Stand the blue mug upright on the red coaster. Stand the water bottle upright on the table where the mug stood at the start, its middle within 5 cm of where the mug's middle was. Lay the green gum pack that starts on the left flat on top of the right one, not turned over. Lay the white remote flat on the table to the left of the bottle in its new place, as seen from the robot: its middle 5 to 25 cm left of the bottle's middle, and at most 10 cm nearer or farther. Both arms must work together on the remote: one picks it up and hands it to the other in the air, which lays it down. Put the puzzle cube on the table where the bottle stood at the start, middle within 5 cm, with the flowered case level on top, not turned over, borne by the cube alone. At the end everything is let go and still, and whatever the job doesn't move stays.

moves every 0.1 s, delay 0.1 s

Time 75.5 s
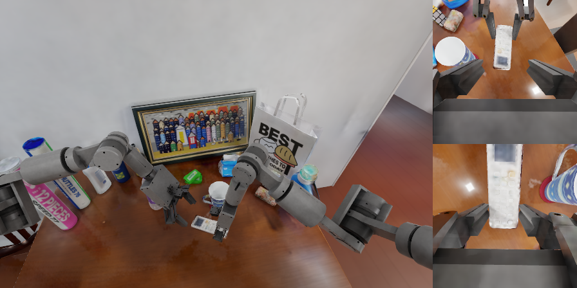C543 R501685334484599505530500596050e582625304 L478668339549586487474500403072e366604324 E500543

R495499500
hold
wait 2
L500508500
L500516500
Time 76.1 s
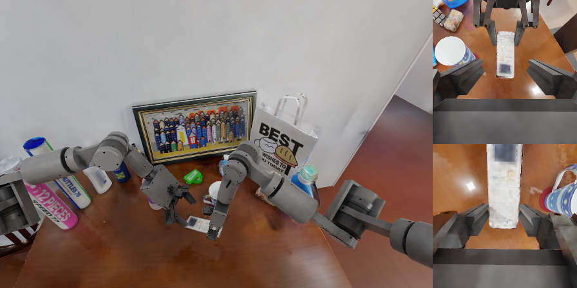C543 R497684334484599504527500596050e578622305 L478668339549586487474500403072e366605324 E500543

L502520498
L503522498
L505521498
L505521498
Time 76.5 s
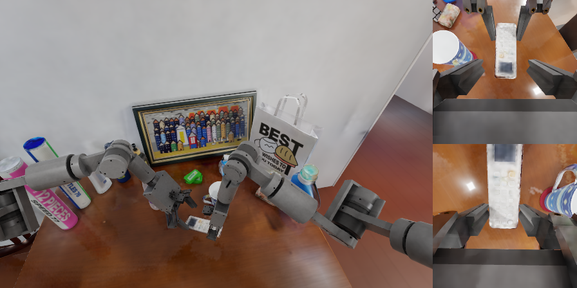C543 R497684334484599504527500596050e578622305 L479676339549586487474501403072e367607322 E500543

L505518498
L504514498
L502507499
L500502499
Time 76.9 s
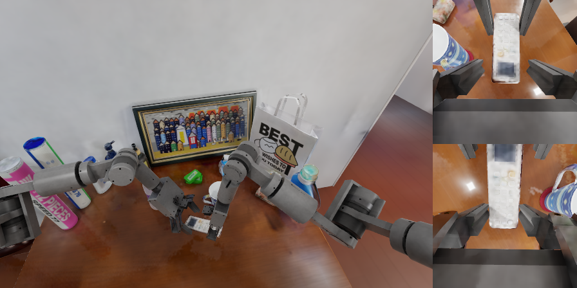C543 R497684334484599504527500596050e578622305 L481683339549586487474500403072e369610320 E500543

hold
hold
L500502500499500500460
L500502500499500500460
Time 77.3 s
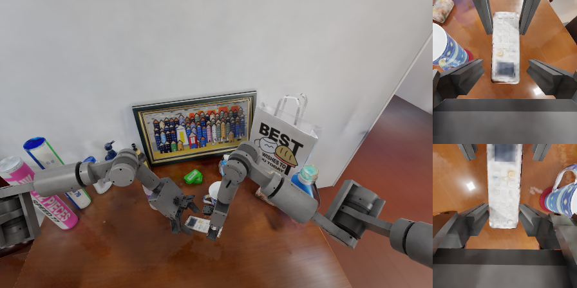C543 R497684334484599504527500596050e578622305 L481683339549586487474500403067e369610320 E500543

L500501500500500500460
L501501500500500500460
L500501500500500500460
L500501500500500500460
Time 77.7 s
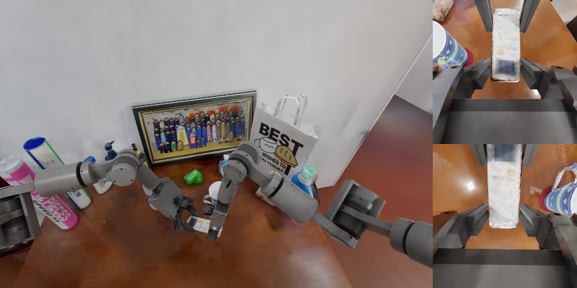C543 R498684334484599504527500596050e578622305 L480684339548587487474500403049e369610320 E500543

hold
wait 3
R499500500500500500526
R500500500501500500526
R504484501501502501523
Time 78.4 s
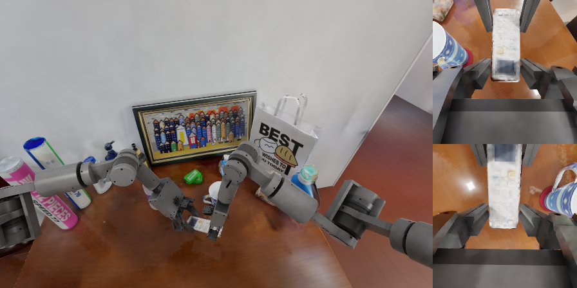C543 R498684334484599505527500596058e578622305 L480684339548586487474500403049e369610320 E500543

R507468504500504501508
R522473520501518502500 L483501503500499500490
R535481534502531504500 L466501506500497500490
R540492539502534503500e526508502 L449505503500487500490
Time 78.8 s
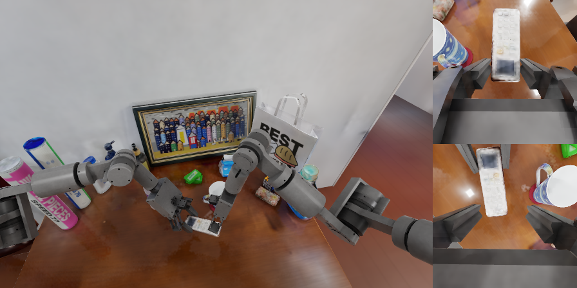C543 R504674340482598509545500589073e581622307 L476684340549586488475500403049e364610318 E500543

R539500539503535503500e523509499 L439508498500479500490
R538504539504535503500 L434512494500476500490
R539506539504535502500 L434512492500473500490e445504435
R538507539505535501500 L433512491500473501490e453502430
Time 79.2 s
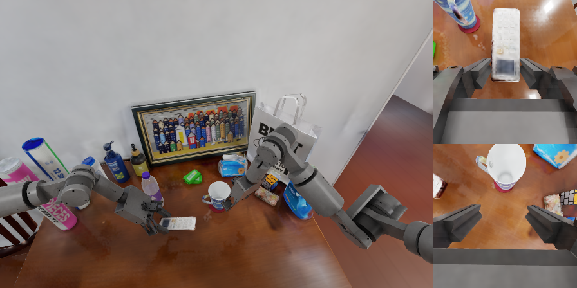C543 R521674357486597522585500552073e589625306 L451687340551586504508500400049e341610300 E500543

R538508539505535501500 L433513490499473501490
R538509540505535501500 L434513494499471501490
R538510539505535500500 L434513496500470501490
R538510539504535499500 L435513505500470501490
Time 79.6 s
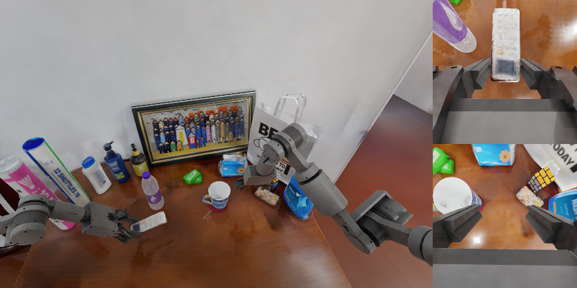C543 R538677374501594533600500499073e591626305 L423691338544586525550499414049e325609272 E500543

R538510540504535499500 L437512516500469500490
R538513540505535498500 L452511534500472500490
R539516540505535497500 L465510548500475500490
R530520531503525497500 L479507559501480500490e530530520
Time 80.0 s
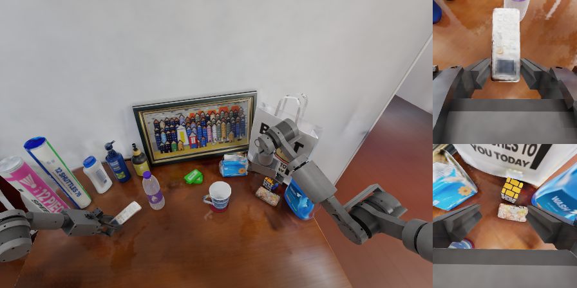C543 R557685393524591532580500441073e586622309 L397697352527587542585499448049e327614257 E500543

R521524523502515498500 L489508563500483500490
R510514511501507499500 L495513549500488500490
R502502503 L497519534501492500490
L499511517501496499490
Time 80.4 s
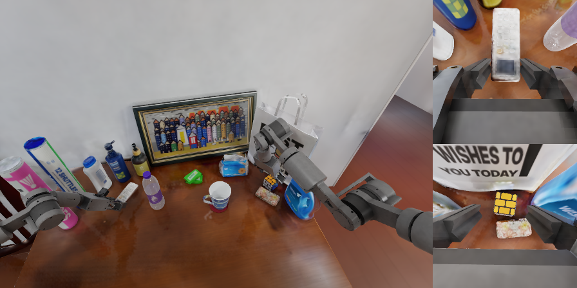C543 R563691399530591530572499430073e583617314 L394701372519586547593499464049e337622266 E500543

L500503503
hold
hold
hold
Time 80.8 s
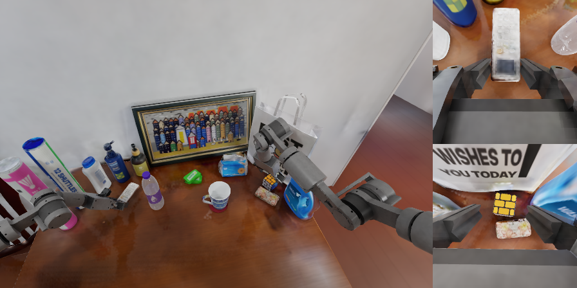C543 R563690399530590530572499430073e583617314 L394704373518586547594498466049e339624267 E500543

L498510498
L496521497
L497521498
L499517499
L500509500
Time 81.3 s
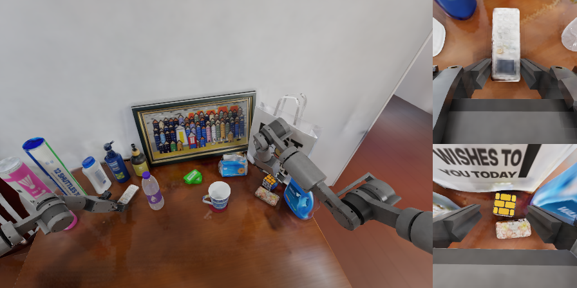C543 R563690399530590530572499430073e583617314 L392711374518586548594499467049e340625266 E500543

L500502500
L500500500
hold
R504513503 L500500499500500501526
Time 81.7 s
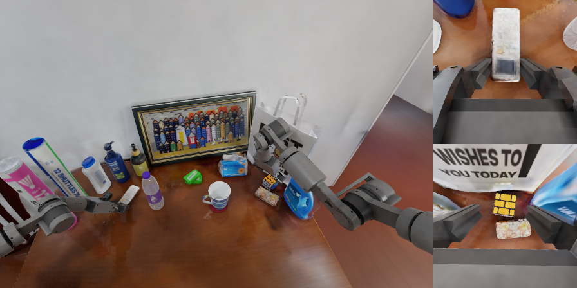C543 R563690399530590530572499430073e583617314 L393711374518586548594499466049e341625265 E500543

R507525506500500501500 L500500499499500500526
R508529507 L498486495500500500523
R508531507 L497473491500500500508
R507528506 L494460487
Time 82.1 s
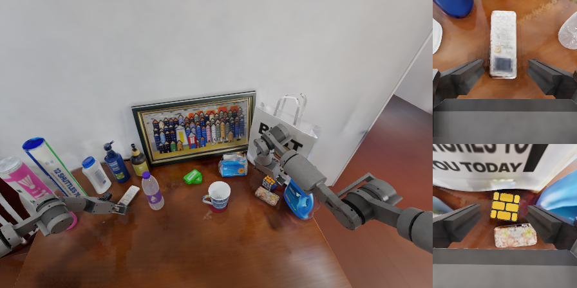C543 R565700402529591530572500431073e584617314 L393707372518586547594499466072e339624265 E500543

R505525506 L493449485
R502513504 L494456487
R500503501 L494465489
L497482494
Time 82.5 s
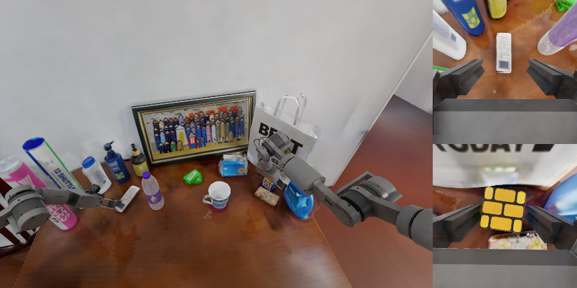C543 R567709403529591530572500430073e583616315 L391688367518586548594499466072e332619263 E500543

L498497499
hold
hold
hold
R500500500500500500460
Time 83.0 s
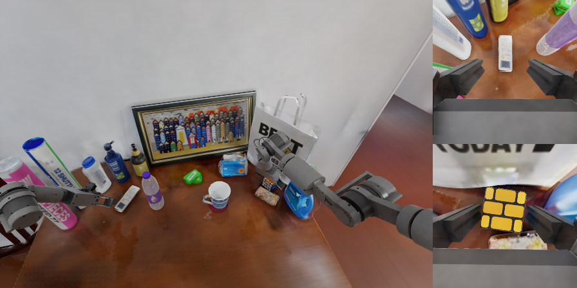C543 R567709403529591530572500430073e583616315 L390685367518586548594499466072e330617263 E500543

R500500500500500500460
R500500500500500500460
R500500500500500500460
R500500500500500500460
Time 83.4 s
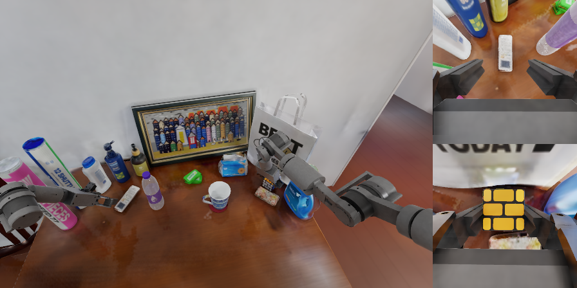C543 R567709403529591530572500430052e583616315 L389685367518586548594499466072e330617263 E500543

R500500500500500500460
R499485499500499500490
R498469499
R486466488500486500490
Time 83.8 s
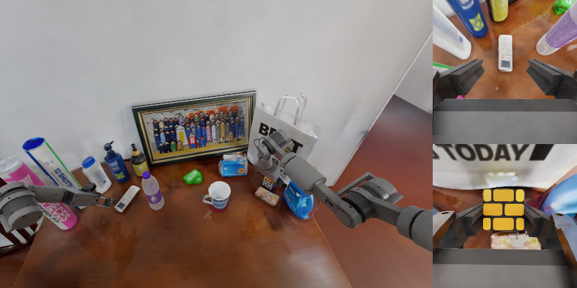C543 R566702403529591531572500431052e586619313 L389685367518586548594499466072e330617263 E500543

R473468476500472500490
R467482469500468501490
R465494467500466501490
R465501467500466500490
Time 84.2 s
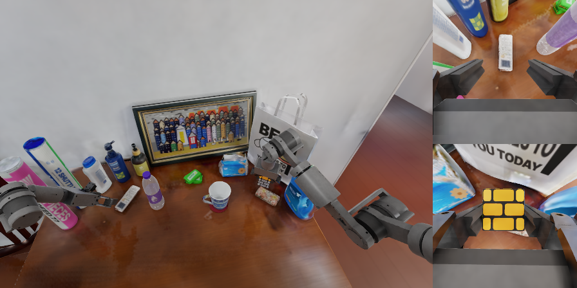C543 R554692394514591540594501467052e592626305 L389685367518586548594499466072e330617263 E500543

R465504467500466500490
R465505467499466500490
R465505468499466500490e516509486
R465506468500466501490e515507489
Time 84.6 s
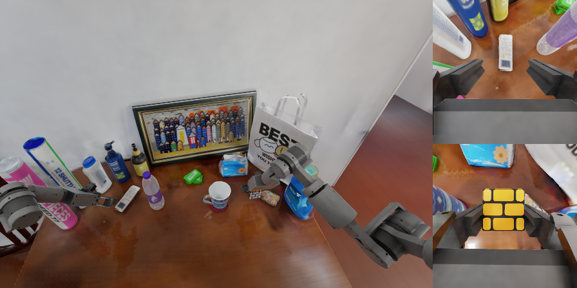C543 R539693380492591541598499520052e602632298 L389685367518586548594499466072e330617263 E500543

R465508468500466501490
R474514476500474500490
R482518484500483500490
R491511492499492500490
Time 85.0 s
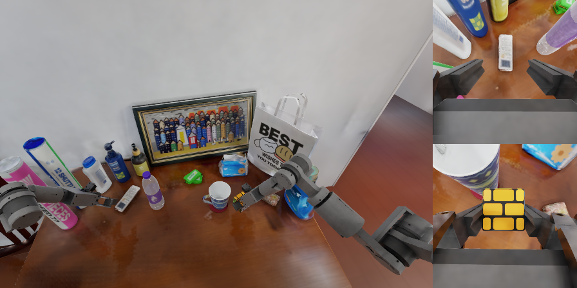C543 R525697368474591533579500561052e607634295 L389685367518586548594499466072e330617263 E500543

R498503498
hold
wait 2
R504510502
R507519505
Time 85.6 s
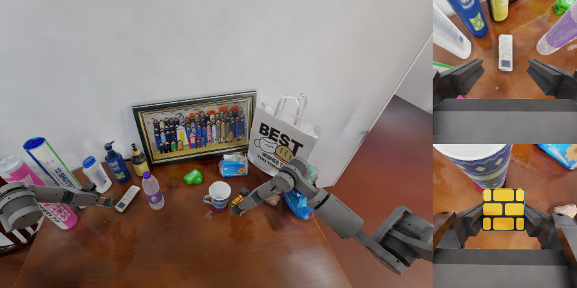C543 R524700367473591532576500564052e607634295 L389685367518586548594499466072e330617263 E500543

R505519505
R502518502
R500509500
R500502500
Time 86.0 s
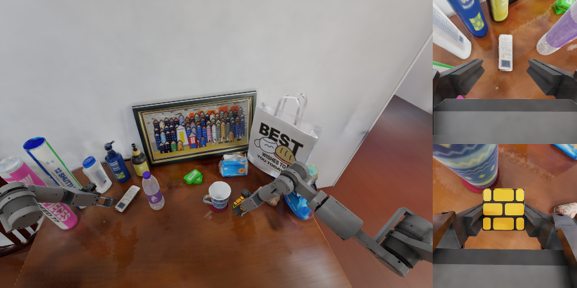C543 R527707369474591532577500564052e609635294 L389685367518586548594499466072e330617263 E500543

hold
hold
hold
R500500500501500500523
R500499500501500500523
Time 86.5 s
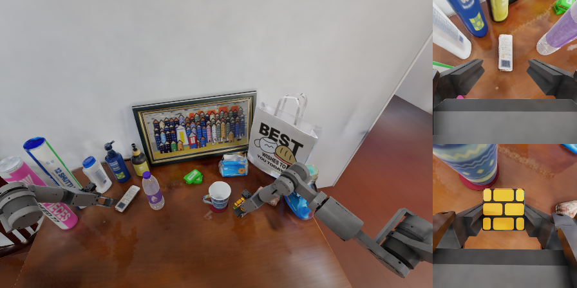C543 R527708369474591532577500564052e609635294 L389685367518586548594499466072e330617263 E500543

R503484496500500500521
R506470493500500500508
R520462500498498497500
R534458507496496493500
